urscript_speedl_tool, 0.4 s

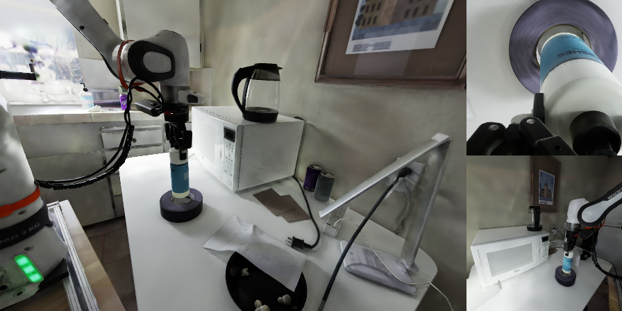R -169 237 582, 1 100 -1, -66 1 75, 59. Camera 460, 2 37 93, 100 -6 0

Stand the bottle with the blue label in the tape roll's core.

speedl(in_tool([-0.001, -0.002, 0.076, -0.01, 0.00, 0.00]), a=5)
rq_move(200)
